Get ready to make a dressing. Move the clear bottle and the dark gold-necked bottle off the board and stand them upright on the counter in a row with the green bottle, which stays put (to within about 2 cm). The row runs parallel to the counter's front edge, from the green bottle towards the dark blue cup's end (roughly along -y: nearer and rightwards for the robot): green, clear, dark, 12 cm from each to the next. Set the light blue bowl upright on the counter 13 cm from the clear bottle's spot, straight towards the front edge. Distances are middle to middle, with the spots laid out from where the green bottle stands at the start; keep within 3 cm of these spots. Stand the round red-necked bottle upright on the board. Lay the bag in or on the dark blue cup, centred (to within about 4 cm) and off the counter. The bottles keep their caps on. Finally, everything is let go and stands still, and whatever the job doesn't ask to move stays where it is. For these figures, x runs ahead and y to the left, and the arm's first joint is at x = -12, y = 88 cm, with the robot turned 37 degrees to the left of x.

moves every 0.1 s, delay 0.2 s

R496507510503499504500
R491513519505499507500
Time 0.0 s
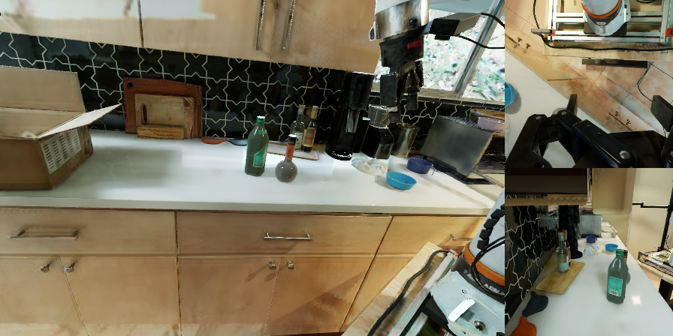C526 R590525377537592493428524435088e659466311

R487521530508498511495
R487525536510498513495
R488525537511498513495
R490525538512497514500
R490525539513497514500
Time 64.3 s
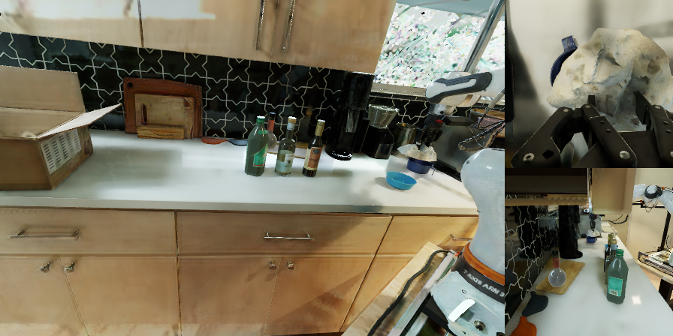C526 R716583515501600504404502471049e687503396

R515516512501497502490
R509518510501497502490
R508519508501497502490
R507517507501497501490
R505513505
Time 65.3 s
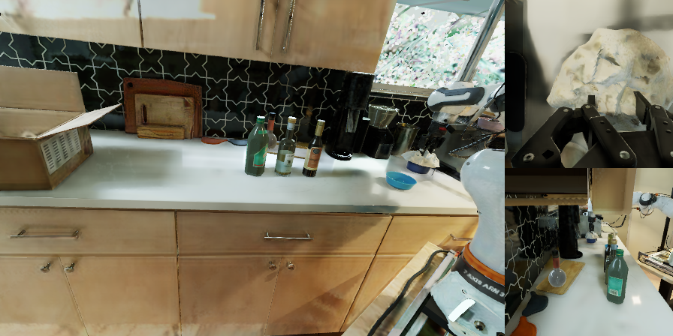C526 R725592518499600504405500469049e688517402

R502510506
R502507506502498501490
R502505507503498501490
R502504507503498501490
R502504507503498501490
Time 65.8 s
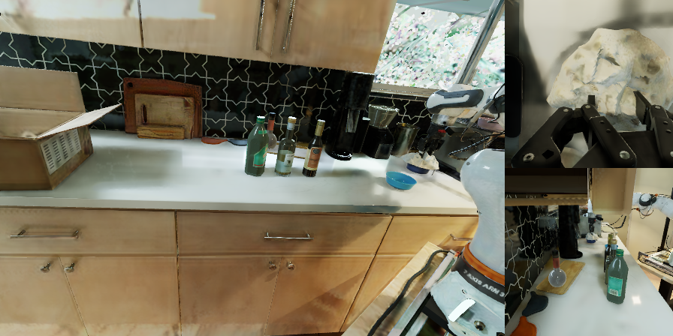C526 R725594517499600503405500469049e688518402

R502504507503498501490
R501503507503498501490
R500503505
R499502504
R498502503
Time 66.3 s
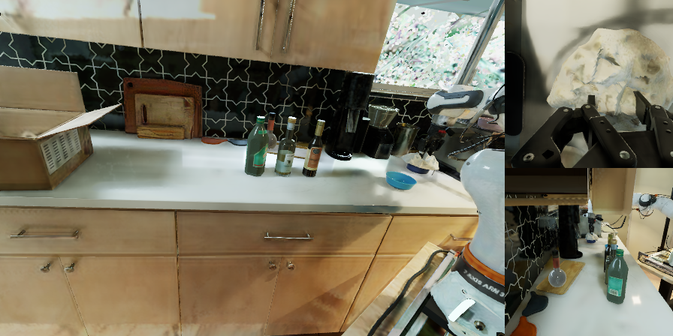C526 R725595518499600504405500468049e688518402

R498502502
R498502501
R498502501
R498502500
R498502500
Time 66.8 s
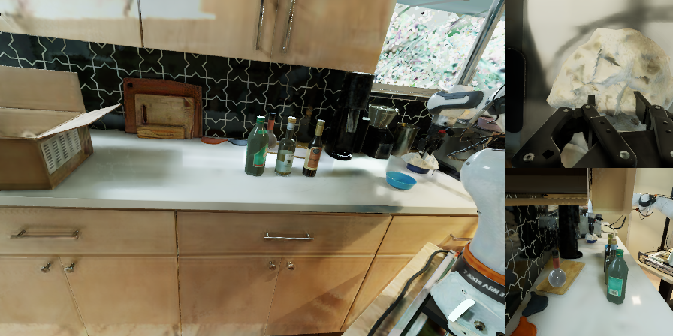C526 R725595519498600505406500467049e688519403

R498501499
R499501499
R499501499
R499501499
R499501499
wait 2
R500501498499501500522
R500501498499501500522
R500501498499501500522
R500500498499501500516
R501498499499501499506
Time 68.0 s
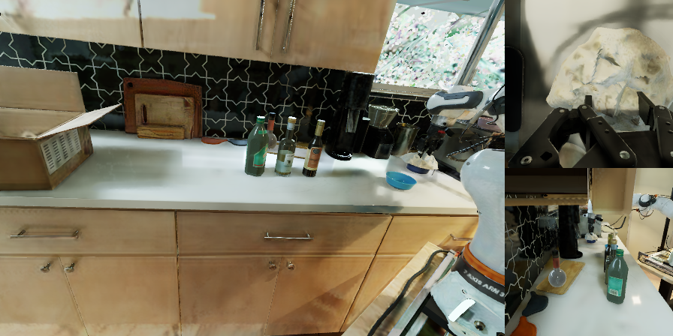C526 R725595520498600506406500467056e688519403

R502496499
R502496499
R501496499
R501497499
R501497499
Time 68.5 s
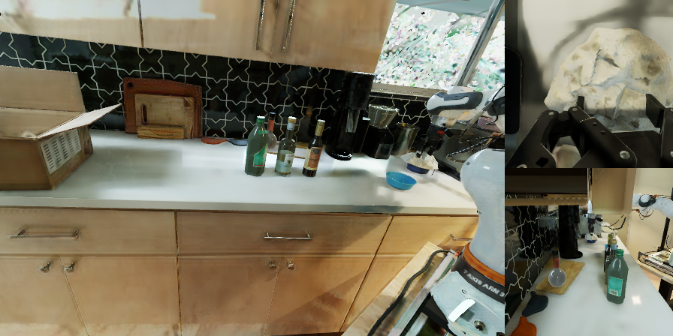C526 R725596520498600505405499467071e688520403

R501497499
R501497499
R501486499
R501474499
R496458491500502500500
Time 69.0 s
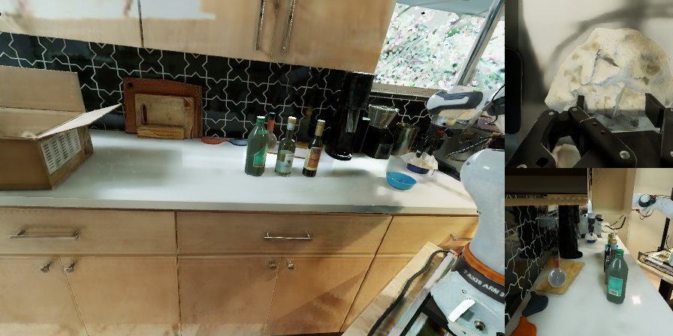C526 R725595520498600505405499468071e688519403

R489446483500503502500
R481459470499506503492
R475477458498508505492
R469496449497509506495
R475505458498507505500
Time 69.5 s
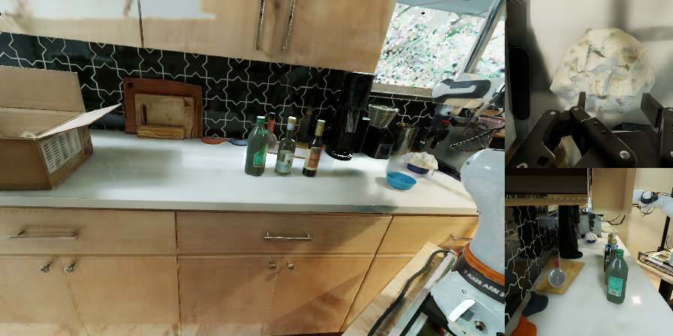C526 R723582518497600506404499473066e688513400

R474509457499507505495
R470510457500508505495
R466510453500509505495
R473507461500507504500
R473506458500508503495
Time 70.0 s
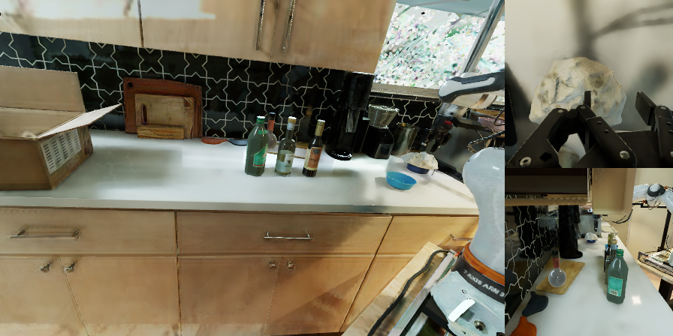C526 R715582505491600503402491483058e693500387

R471507457500509504495
R467508453500510505500
R474506460500508504500
R475507459500508503495
R473508458500509504495
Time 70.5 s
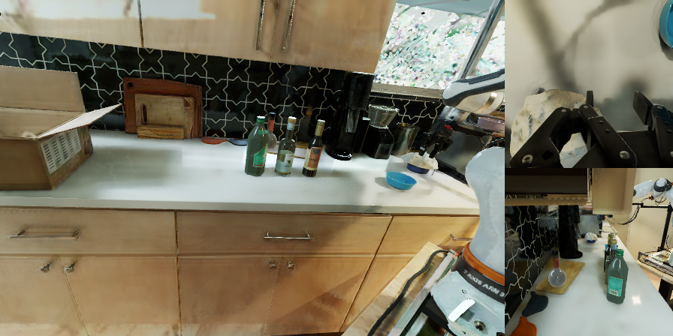C526 R706585493485599502401486493053e695491377

R468509454500511504500
R475507461500509503500
R476508460500509503494
R476507462500509503494
R476508463500509503500
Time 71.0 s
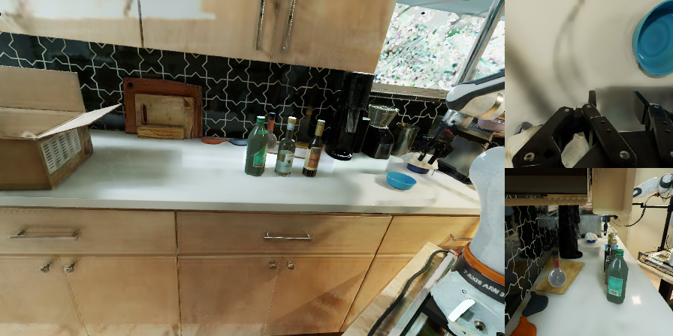C526 R698587481480598502402480504047e693484367

R479508465500508502500
R483507471501507501500
R485506475501506501500
R487505478501505501500
R488505480501505501500
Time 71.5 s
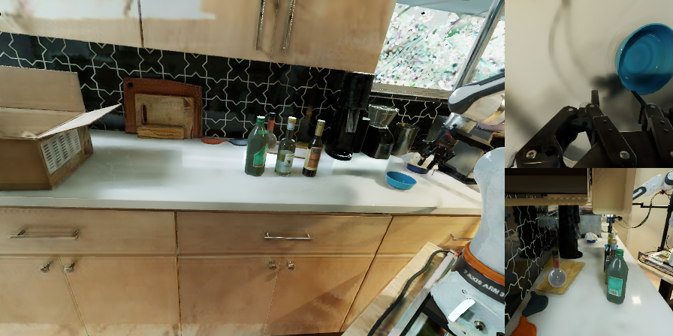C526 R692589472477597503403477511042e691479360

R490505482501505501500
R490505484501504501500
R491505485501504501500
R490505485501504501500
R492504487501504501500
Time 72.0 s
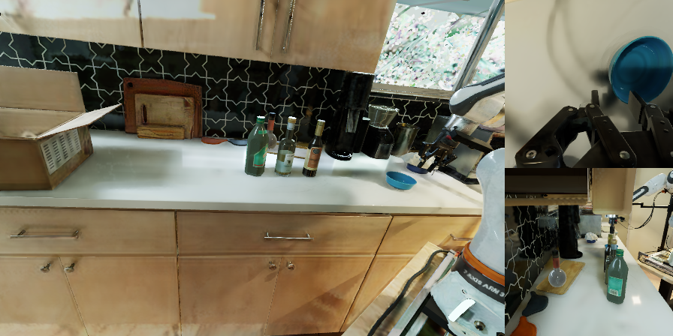C526 R689589467475597503404475515042e689476357

R494504489501503500500
R495503491
R496503493
R496503493
R496503494
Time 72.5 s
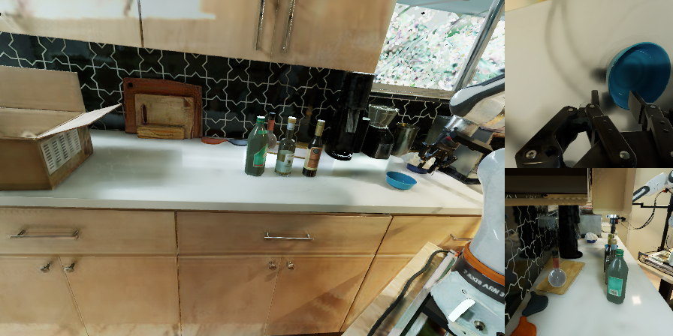C526 R688590465475597503405475517042e688475355

R497503494
R498502495
R499501498
hold
hold
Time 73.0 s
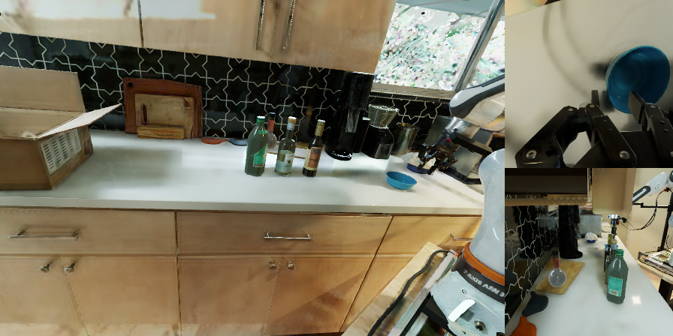C526 R687591463475597505405475519042e687474354

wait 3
R497510502
R494521504
R492530504
R491536504
R492533504
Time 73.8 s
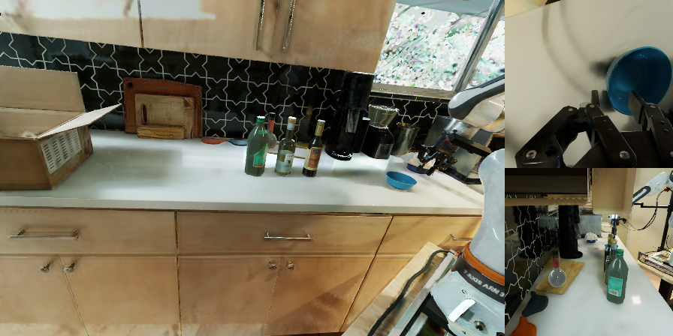C526 R686593463475597505405475519042e686474355

R493529505
R495523505
R496519505
R498516504
R498514504
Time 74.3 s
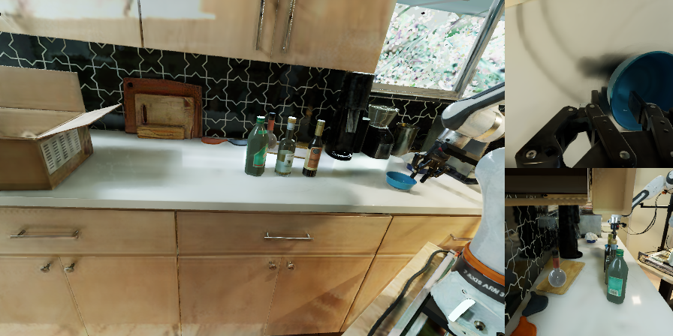C526 R683601464475597505405474518042e689477358

R499512503
R499511503
R500509503499500500460
R500509503499500500460
R500509503499500499461
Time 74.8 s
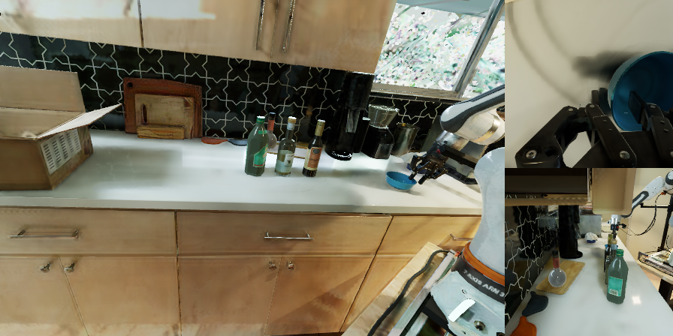C526 R683603464474596505405474518040e690478359

R500508503499500499471
R500507504500500500481
R500504504500500500491
R501503502
R501502500
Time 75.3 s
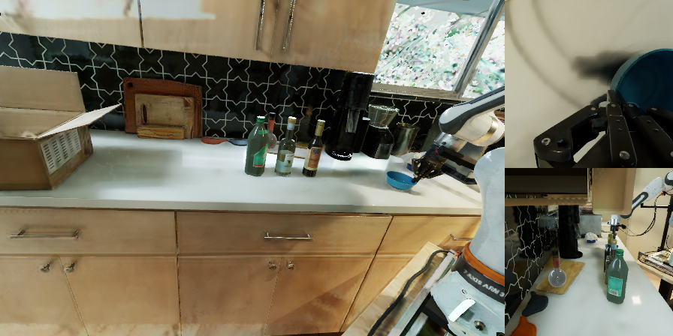C526 R683604464475597505405474518003e691479360

R501502499
R501502498
R501502498
R501502498
R500502498
R501502498
R501502498
R501495498
R501488498
R501480498
R500472498
R500467496
R500465494
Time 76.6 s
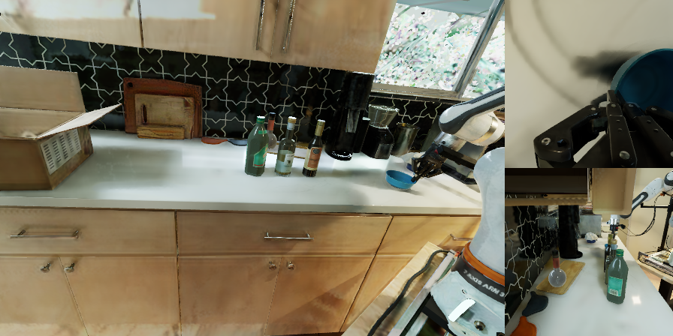C526 R683603466475597506405474518003e692479360

R500472492
R499480490
R498486490
R498489490
R497490490
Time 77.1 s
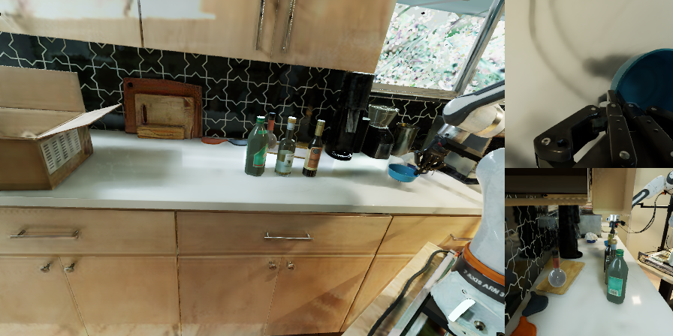C526 R684596467475597507405475518003e691477357

R497490490
R499491492
R500494494
R500498495
R499501497
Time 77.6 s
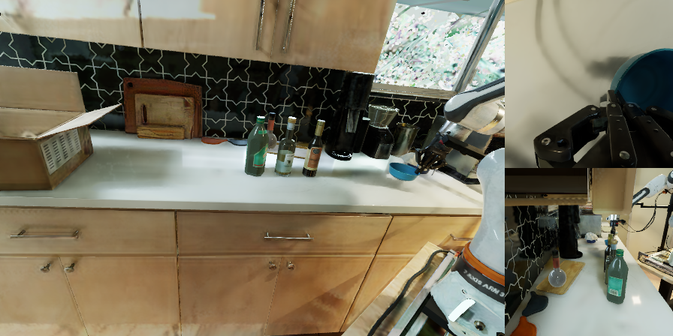C526 R683594466475597505405474519003e689476356

R499502498
R499502500
hold
hold
R500501502
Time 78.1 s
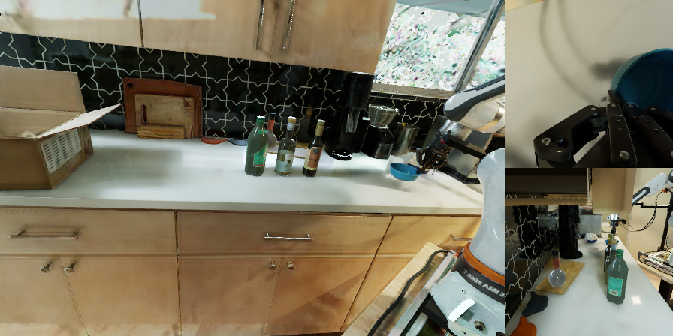C526 R683594464475597504405475518003e687475356

R500501502
R500501502
R500501502
R500501502
R500501502
R500501502
R487500499
R475500495
R462500491
R455500487
R454500485
R469501486499502497497
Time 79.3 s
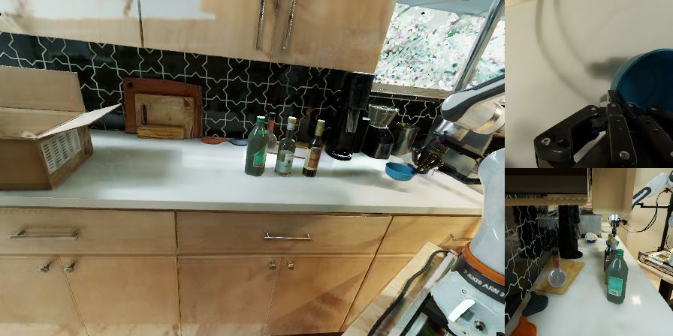C526 R677594464473596505405473516003e687474355

R470502486498503497497
R468502485498503497497
R462501484499503497497
R470502487499502497497
R469503486499502497497
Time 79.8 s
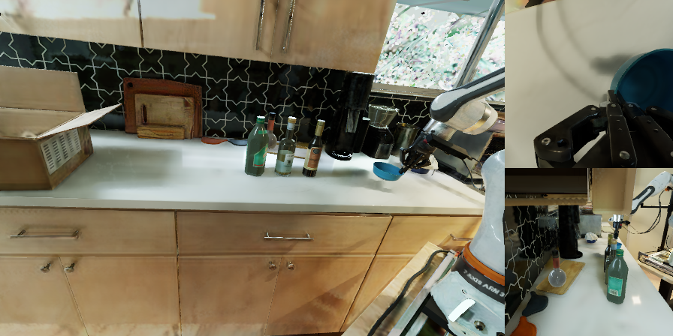C526 R660593459472596505405471516003e683471352

R467503486498503497497
R461502485499503497497
R470503488499503497497
R469504487499502497497
R467504486498502498497
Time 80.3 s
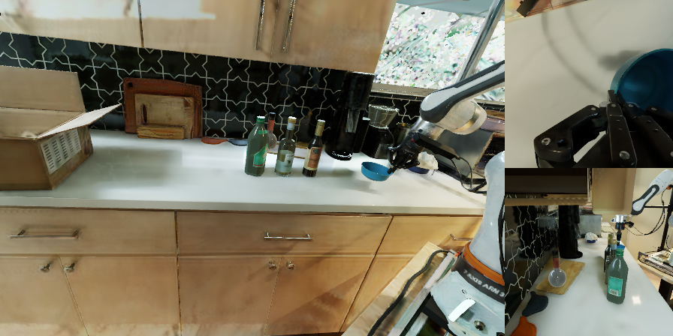C526 R646593455472596505405472515003e679469351

R460503485499503498497
R469503488499503498497
R468503488499503498497
R466503488499502498497
R460503487499502498497
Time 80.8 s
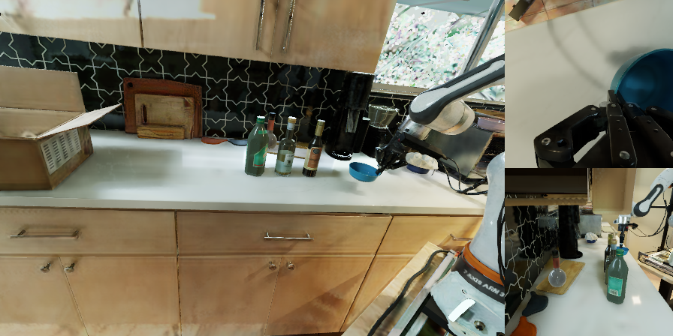C526 R632593451473596505405473515003e675467350

R469503489499502498497
R467504488499503498497
R465504488499503498497
R458504487499502499497
R466504489
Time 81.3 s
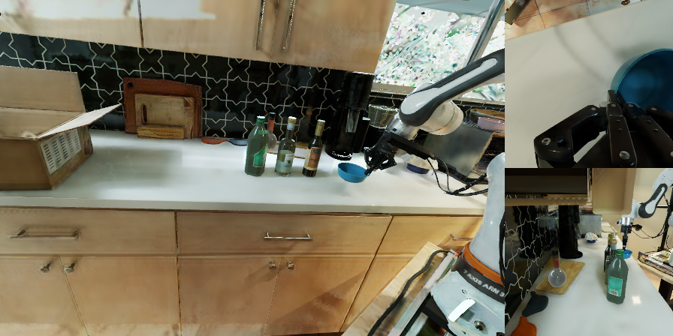C526 R620593447473596505405473515003e672465350

R464504490
R461504490499502498497
R455504489499502498497
R463504491499502498497
R462505492499502498497
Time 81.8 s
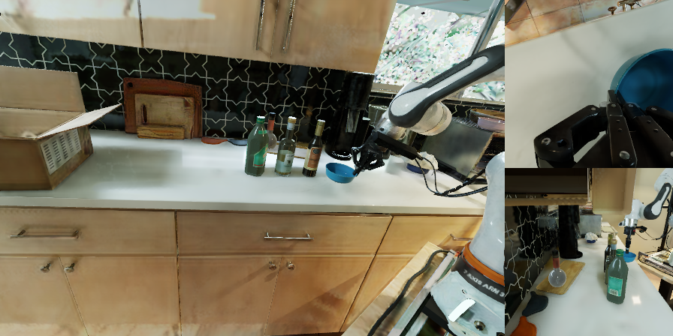C526 R605592442473596505405473515003e667464352

R460505493499502498497
R454505492
R463504494
R462504496499502498497
R459503499499502498497
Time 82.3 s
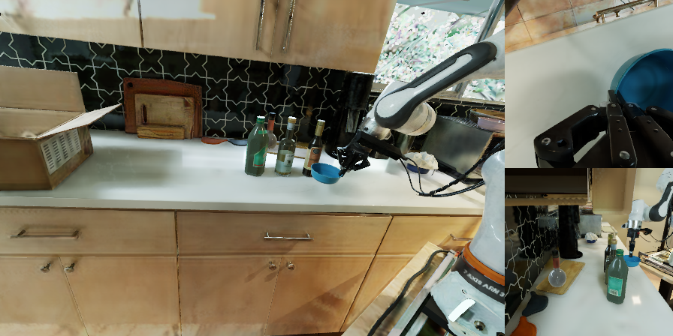C526 R592593439473596505405472515003e661463355

R453502499
R462502500500502497497
R461505501500502497497
R460506501500502497497
R458506501500502497497
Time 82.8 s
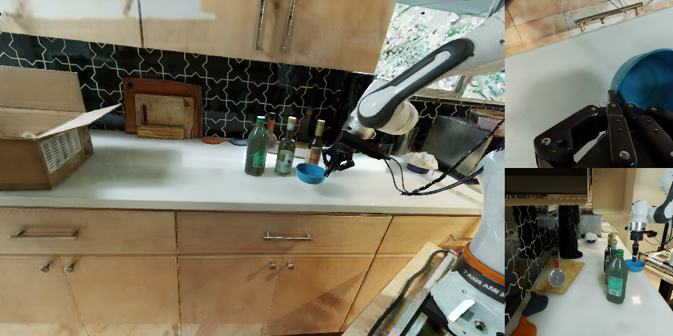C526 R576593436472596504405472515003e650462358

R466506502501500497497
R475512504501500497497
R483516505501500497497
R488517506502500497497
R490516507502499497497
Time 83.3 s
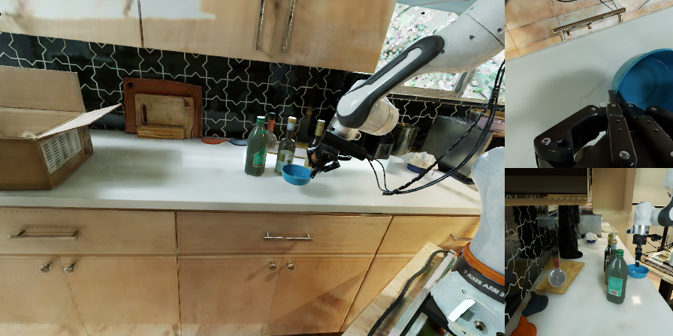C526 R563595434472596503406472518003e637462358

R492511506502499497497
R493510505502499497497
R493509503
R493509501
R493509501
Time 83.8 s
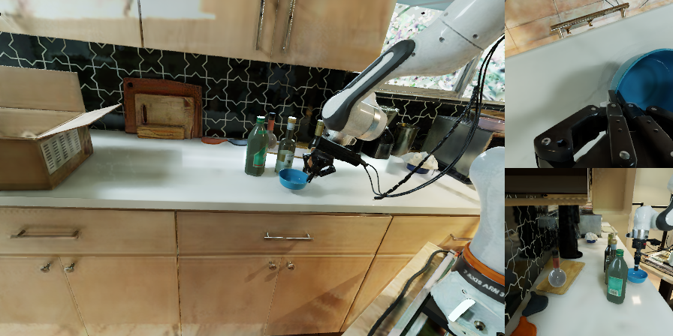C526 R562601435474596504405474518003e624463356

R494510502
R495507503
R496505503
R495502503
R495500502
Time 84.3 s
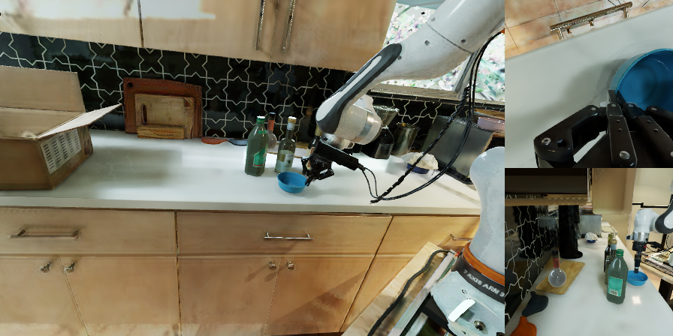C526 R561604435475597505405474517003e618465355

R495500501
R495500500
R495500500
R496500500
R498500500
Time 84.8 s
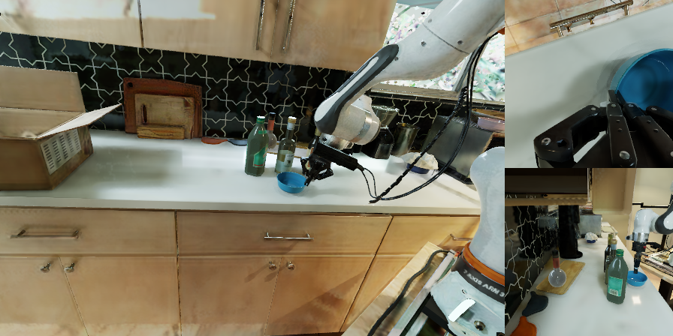C526 R561604435475597505405474517003e617465354

hold
hold
hold
R500500499499500501527
R500500499500500501527
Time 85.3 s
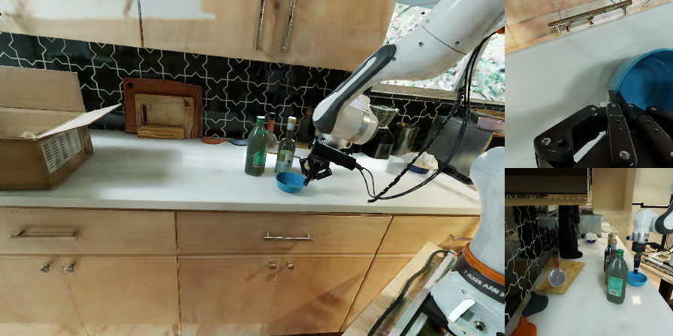C526 R560604436475597505405475517003e616465354

R500500499500500500525
R500500499500500500516
R500500499500500500506
hold
hold
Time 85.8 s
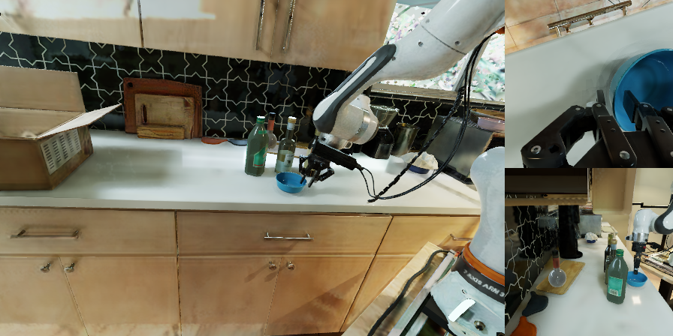C526 R560604435475597504405474517030e616465354

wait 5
R503491499
R505483498
R507472496
R506471492
R506463486498501505500
R508459476498501506500
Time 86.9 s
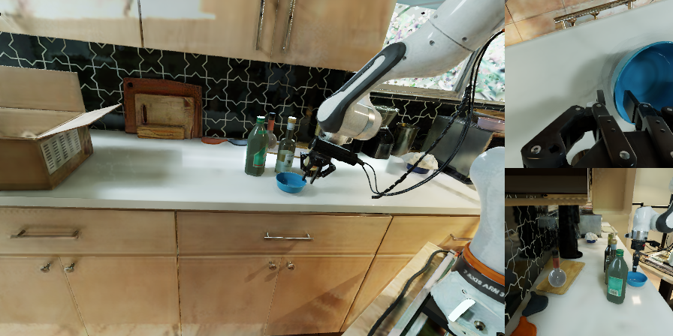C526 R562600437479598506404478515029e622464355

R510454469498501506500
R509457466497501506500
R508462468498501505500
R506476475498501504500
R504489482
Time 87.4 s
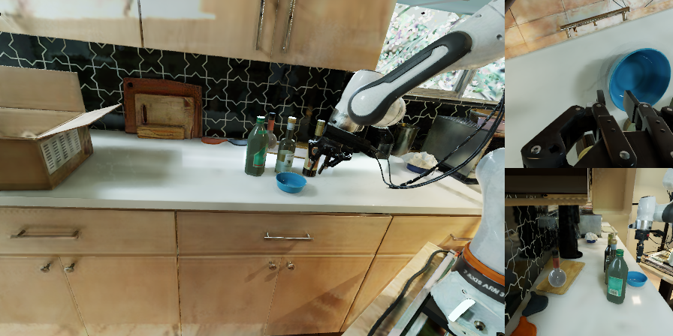C526 R565587432477597506404477516029e648461356

R503498487
R503502491
R502503493
R502503494
R502502495
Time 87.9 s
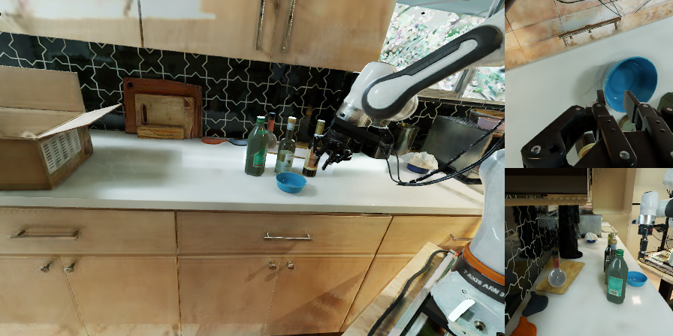C526 R566582428474596505405473516029e658462353

R502501496
R501499498
hold
hold
hold
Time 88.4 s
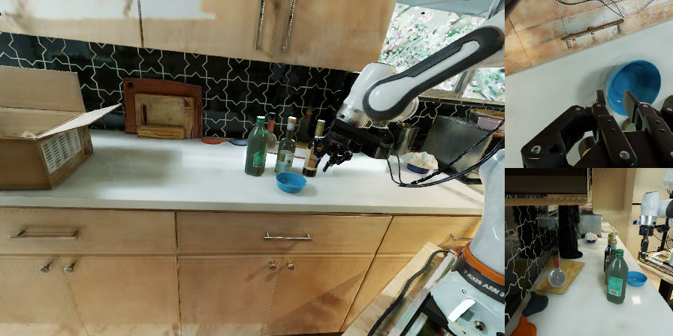C526 R567583427475597504405474517029e658462353

hold
hold
hold
hold
hold
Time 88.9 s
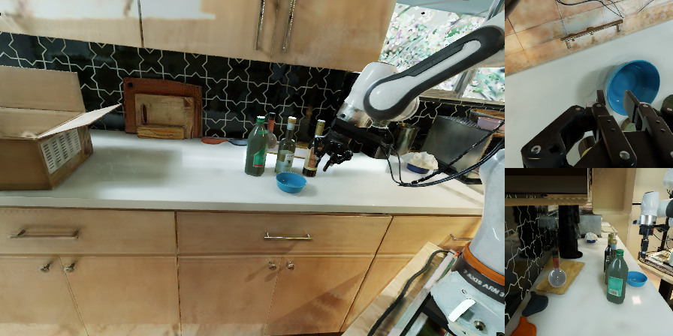C526 R567582427474597504405474517029e659462353

hold
hold
hold
hold
hold
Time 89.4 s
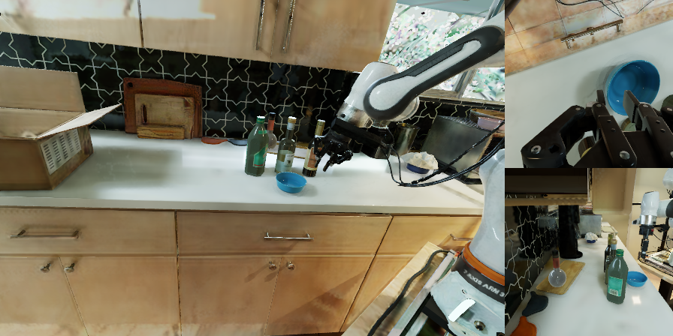C526 R567582427474597504405474517029e659462353

hold
hold
hold
hold
hold
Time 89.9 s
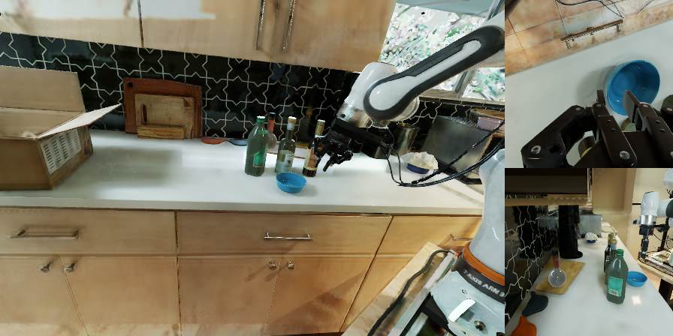C526 R567582427474597504405474517029e659462353

done
